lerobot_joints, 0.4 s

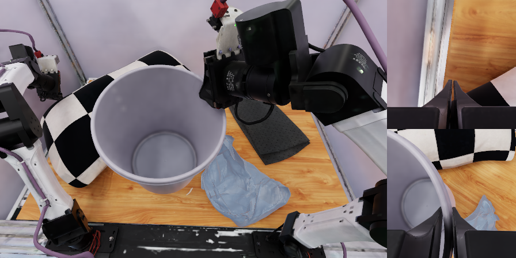R joints 58 77 107 -58 17 14, 217 -41 414, 69 57 -45, 59 -80 -9, 11. L joints 27 122 107 -37 9 17, 485 527 127, 61 12 -79, 14 -99 -5, 0. Camera -124 -25 712, 62 1 -78, 3 -100 1
{"right_j1.pos": 58.3, "right_j2.pos": 77.1, "right_j3.pos": 107.3, "right_j4.pos": -57.6, "right_j5.pos": 17.3, "right_j6.pos": 14.0, "right_grip.pos": 12, "left_j1.pos": 26.7, "left_j2.pos": 122.0, "left_j3.pos": 106.6, "left_j4.pos": -37.1, "left_j5.pos": 9.3, "left_j6.pos": 16.5, "left_grip.pos": 0}

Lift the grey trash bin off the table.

{"right_j1.pos": 54.2, "right_j2.pos": 77.7, "right_j3.pos": 118.2, "right_j4.pos": -55.9, "right_j5.pos": 20.5, "right_j6.pos": 12.8, "right_grip.pos": 0, "left_j1.pos": 27.0, "left_j2.pos": 110.3, "left_j3.pos": 91.4, "left_j4.pos": -39.3, "left_j5.pos": 10.1, "left_j6.pos": 16.2, "left_grip.pos": 0}
